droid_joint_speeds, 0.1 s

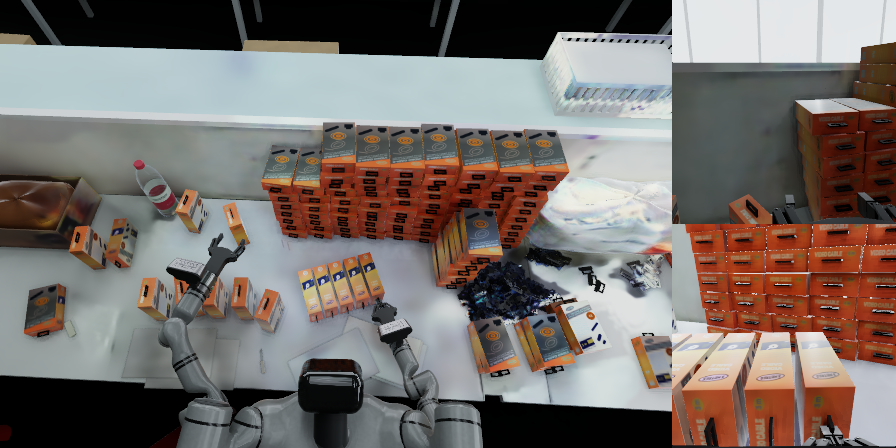R joints -9 125 -113 -62 -9 -16 14, 408 -149 51, 87 27 -40, 30 -96 0, 2. L joints -12 -119 48 86 110 56 -122, 518 324 289, 93 -25 -26, -26 -96 0, 66. Camera -21 -10 1352, 49 1 -87, 2 -100 0

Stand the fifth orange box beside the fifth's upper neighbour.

[-0.05, 0.07, 0.04, -0.02, -0.02, 0.04, -0.07, 0.76, 0.00, 0.00, 0.00, 0.00, 0.00, 0.00, 0.00, 0.00]
